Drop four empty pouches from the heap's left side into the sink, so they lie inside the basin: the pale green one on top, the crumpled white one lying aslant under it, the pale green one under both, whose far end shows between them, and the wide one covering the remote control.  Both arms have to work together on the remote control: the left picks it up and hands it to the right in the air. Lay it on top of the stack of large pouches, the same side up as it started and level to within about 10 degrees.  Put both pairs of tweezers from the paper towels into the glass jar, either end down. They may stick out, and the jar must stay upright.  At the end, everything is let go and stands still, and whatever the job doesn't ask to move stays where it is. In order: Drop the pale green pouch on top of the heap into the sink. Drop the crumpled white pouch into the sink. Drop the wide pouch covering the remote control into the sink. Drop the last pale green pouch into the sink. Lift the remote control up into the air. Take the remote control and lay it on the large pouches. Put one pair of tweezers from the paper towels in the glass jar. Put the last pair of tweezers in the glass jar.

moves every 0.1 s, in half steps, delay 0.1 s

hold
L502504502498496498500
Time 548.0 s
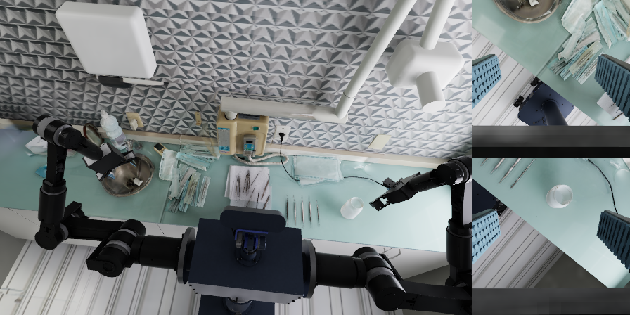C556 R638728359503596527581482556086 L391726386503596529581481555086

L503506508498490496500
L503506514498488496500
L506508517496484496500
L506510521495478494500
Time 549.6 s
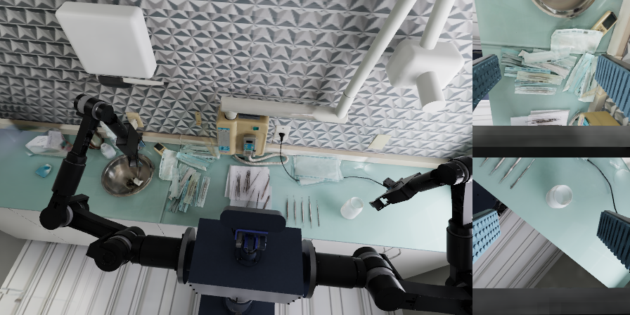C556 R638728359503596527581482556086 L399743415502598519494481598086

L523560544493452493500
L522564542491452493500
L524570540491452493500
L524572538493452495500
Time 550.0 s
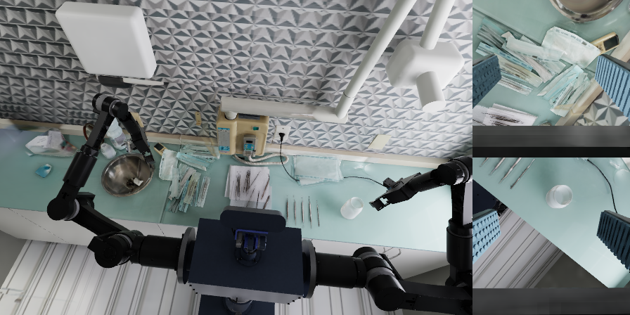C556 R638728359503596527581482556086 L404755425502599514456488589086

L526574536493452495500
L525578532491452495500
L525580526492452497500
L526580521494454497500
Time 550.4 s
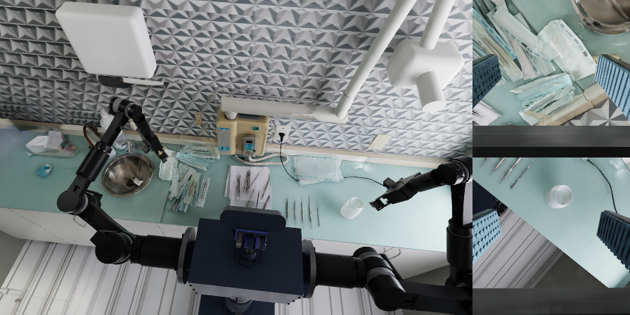C556 R638728359503596527581482556086 L410773434501600510421495561086

L526580519494456497500
L526582515494458497500
L525580511494460499500
L525576507494462499500
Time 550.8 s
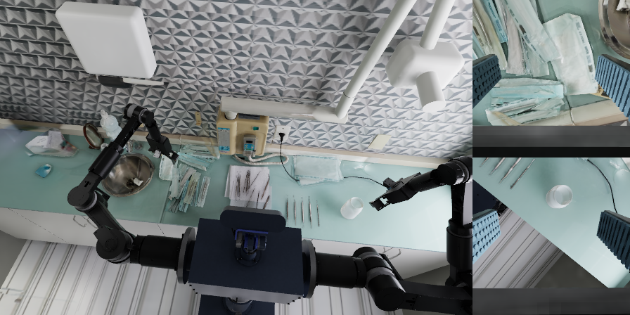C556 R638728359503596527581482556086 L415790438500600506405498531086

L524574503496464498500
L522570500496466498500
L520566498494470499500
L520560496494472499500
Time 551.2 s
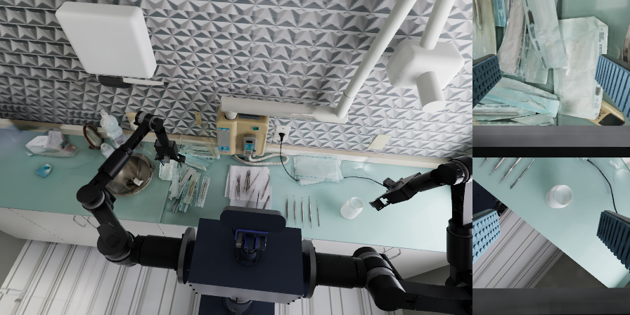C556 R638728359503596527581482556086 L419803439500600504400500507086

L517554494496476500500
L515548494498480500500
L514540495498482500500
L509532493496486500500
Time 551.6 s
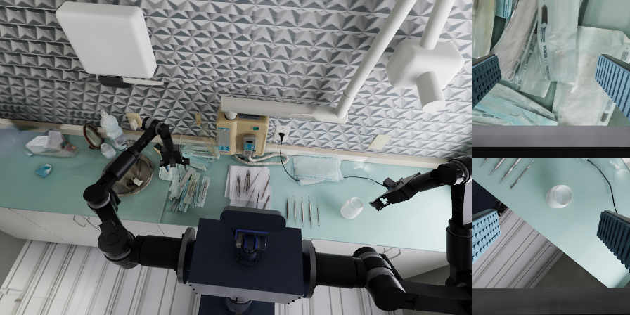C556 R638728359503596527581482556086 L422813439500600502401500489086

L507524493498490498500
L506514495
L502506498
L500504498
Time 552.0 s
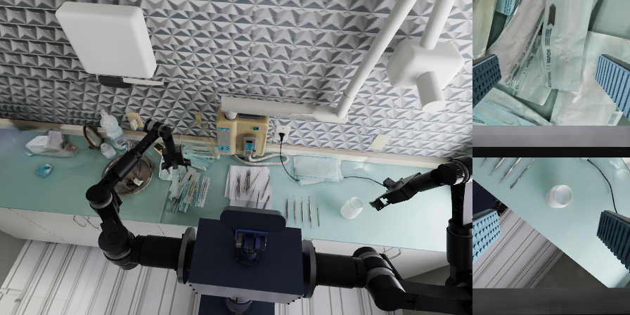C556 R638728359503596527581482556086 L423817439500600501402500482086

L502504496
L502502496
L502502496
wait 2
L502500498498498500460
L502500498498498500460
L504500498500500500460
L504500496500498500468
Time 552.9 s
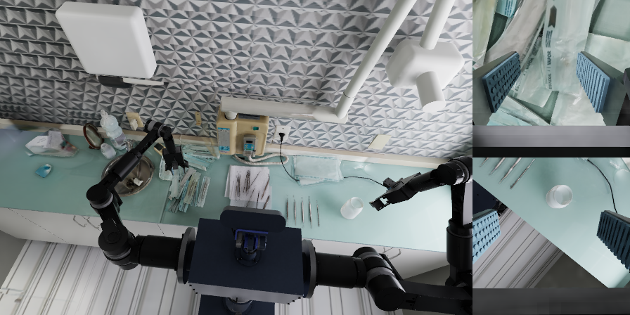C556 R638728359503596527581482556086 L424818439500600501402500482045

L504500496500498500488
L504500496
L504500498
L502502500
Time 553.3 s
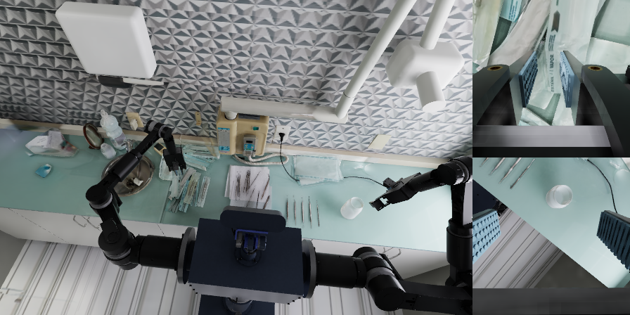C556 R638728359503596527581482556086 L424818438500600501402501481023

hold
L500502498
hold
L500504500
L500506500
L500504500
L500504500
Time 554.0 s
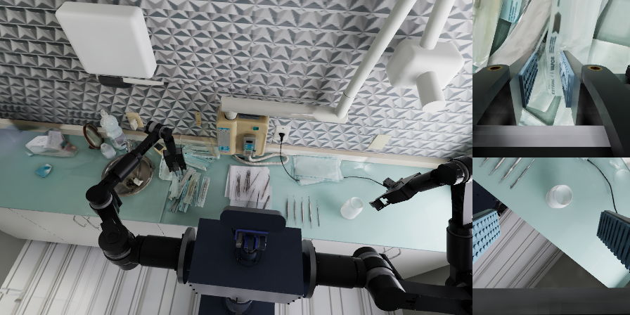C556 R638728359503596527581482556086 L425819438501600501402501482023

L500504500
L500504500
L500506500
L502506498
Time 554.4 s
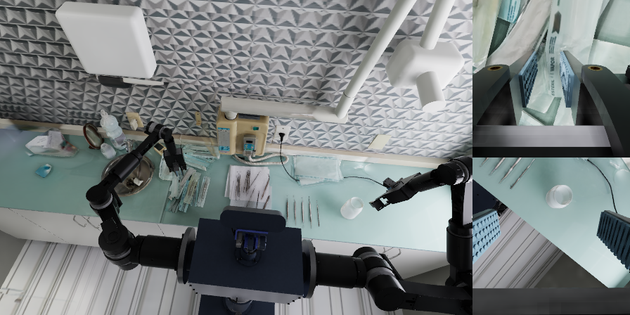C556 R638728359503596527581482556086 L425820438501600501402501481023

L502504498
L500504500
L500504500
L500504500
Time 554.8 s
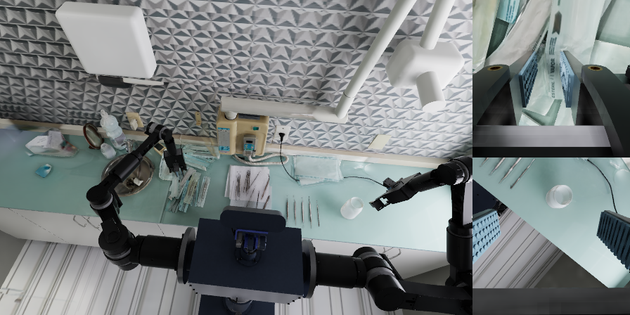C556 R638728359503596527581482556086 L425821438501600501402501481023

L500506500
L500506500
L500504500
L500504498
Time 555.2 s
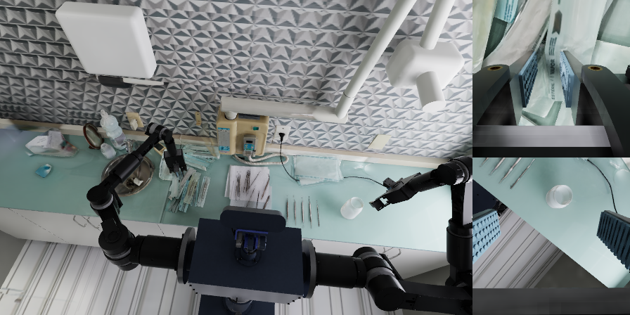C556 R638728359503596527581482556086 L425822438501600501402501481023

L500504498
L500504500
L500506500
L502506500
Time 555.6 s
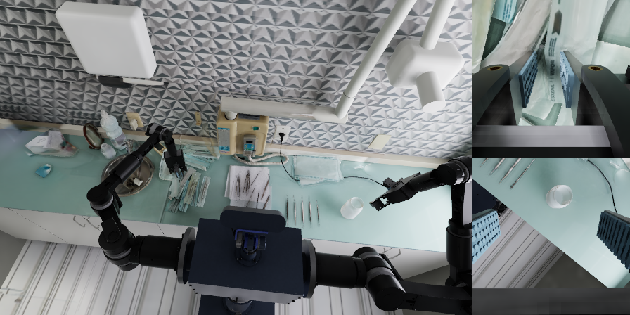C556 R638728359503596527581482556086 L425823438501600501402501481023

L502504500
L500500500
L500500500
hold
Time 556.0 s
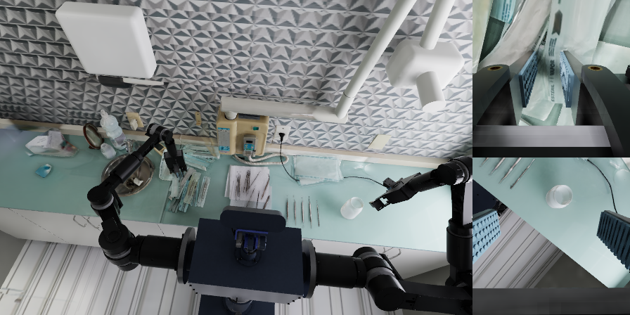C556 R638728359503596527581482556086 L425823438501600501402501481023

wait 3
L500502498
L500502500500498500486
L500500500500498500486
L500500500500500500491
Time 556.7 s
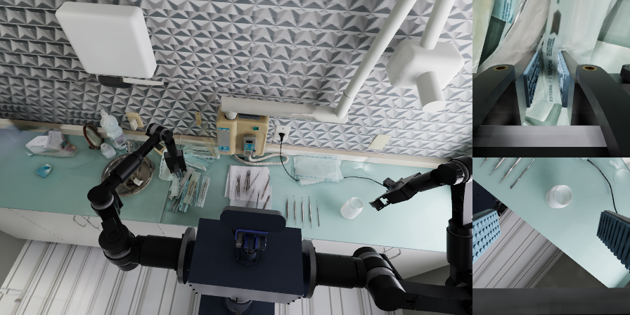C556 R638728359503596527581482556086 L425823438501600501402501480009

hold
hold
hold
L496456498
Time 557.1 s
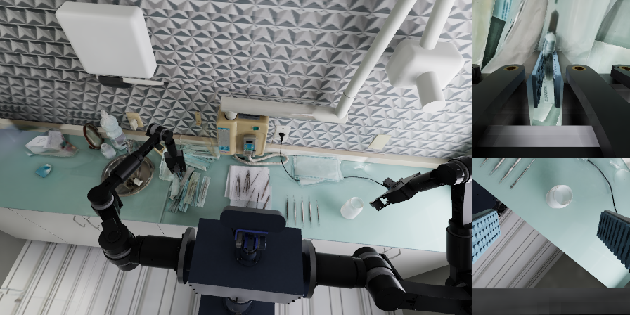C556 R638728359503596527581482556086 L425823438501600501402501480009

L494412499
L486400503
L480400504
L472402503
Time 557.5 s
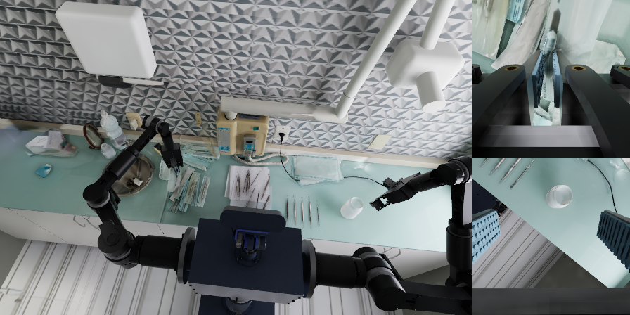C556 R638728359503596527581482556086 L422804438500600500402500480007

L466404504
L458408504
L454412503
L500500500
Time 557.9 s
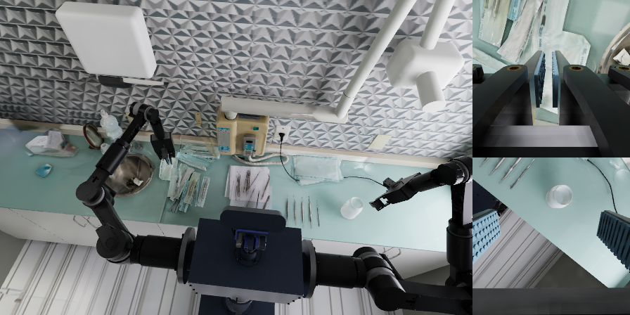C556 R638728359503596527581482556086 L415787438500600500402500481007

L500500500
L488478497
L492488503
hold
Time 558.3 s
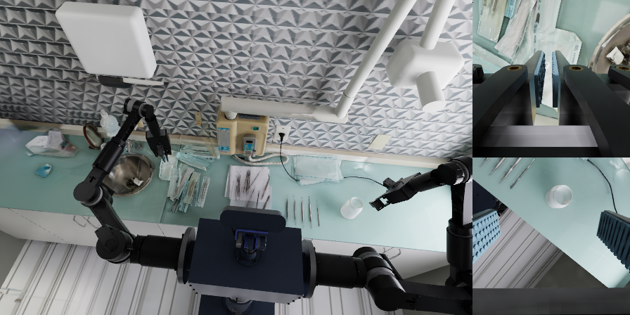C556 R638728359503596527581482556086 L412784438500600501402500480007

hold
hold
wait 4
L500500500500500500517
L500500500500500500517
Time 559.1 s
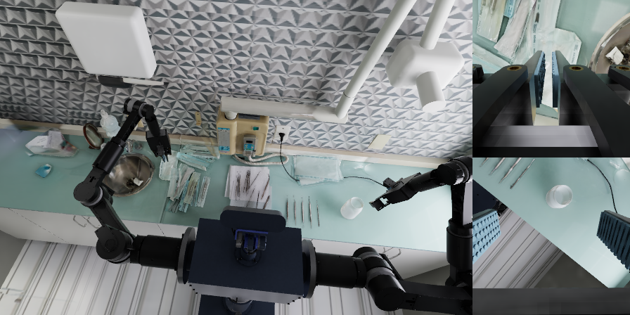C556 R638728359503596527581482556086 L412784438500600501402500480009

L500500500500500500512
hold
hold
hold
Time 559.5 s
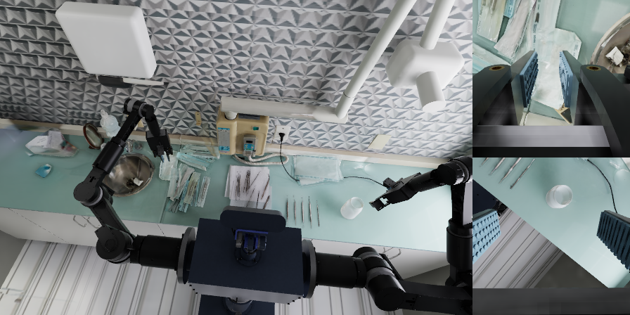C556 R638728359503596527581482556086 L412784438500600501402500480021

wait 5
L502522496500504502500
L512576481500514502500
L526632459500524502500
L534652438498530502500
L535634432498528498500
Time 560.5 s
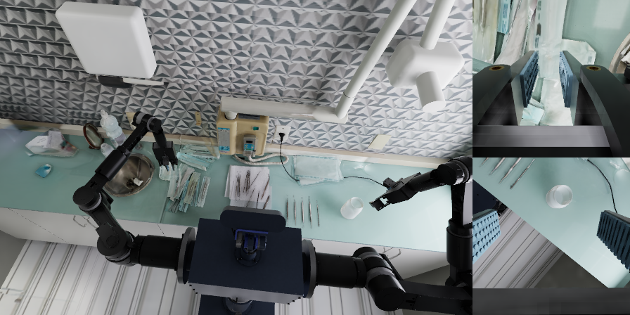C556 R638728359503596527581482556086 L417804432499600501400499494021

L525586449500518498500
L508532479500506500500
L502506496
hold
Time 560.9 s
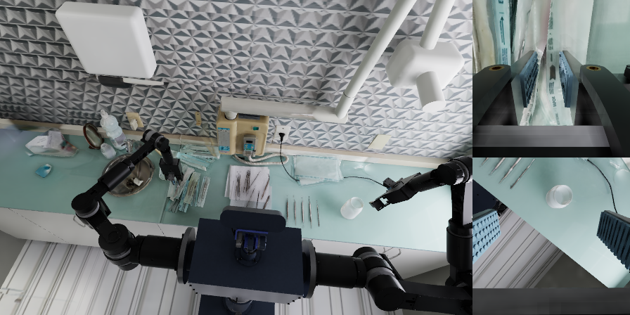C556 R638728359503596527581482556086 L422819423500600500400500505021

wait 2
L500500502
L500502504
L500502504
L500502504
L500504504
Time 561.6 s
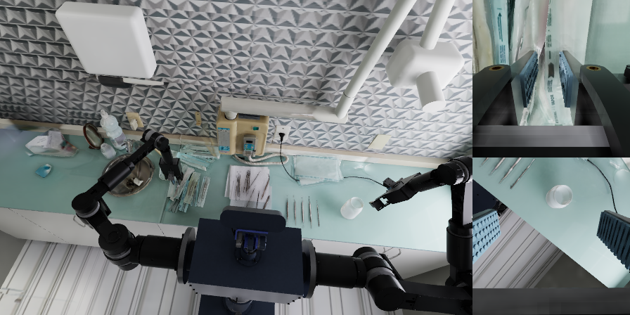C556 R638728359503596527581482556086 L422819424500600500400500505021

L500504504
L500502504
L500502504
hold
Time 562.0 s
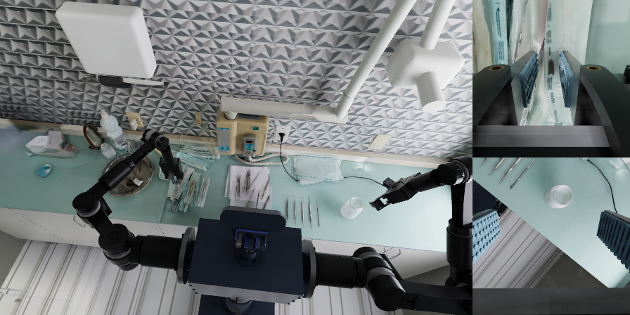C556 R638728359503596527581482556086 L422820425500600500400500505021

L500502502
L500504500
L500506500
L500506500
